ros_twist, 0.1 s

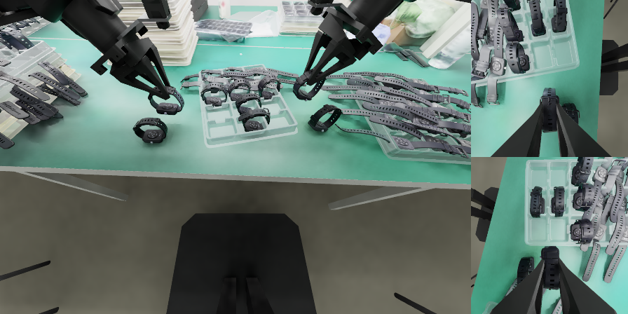R 512 -141 98, -9 42 -90, 98 21 -1, 19. L 475 173 90, -2 -42 -91, -100 -1 3, 19. Base. Camera 217 24 263, 49 0 -87, 0 -100 0

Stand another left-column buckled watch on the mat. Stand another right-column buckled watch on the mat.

right_twist: {linear: {x: -0.005, y: -0.084, z: -0.058}, angular: {x: 0.02, y: 0.12, z: 0.03}}
right_gripper: {position: 0.008}
left_twist: {linear: {x: 0.002, y: 0.134, z: -0.038}, angular: {x: -0.02, y: 0.04, z: 0.15}}
left_gripper: {position: 0.007}
cmd_vel: {linear: {x: 0.000, y: 0.000}, angular: {z: 0.00}}
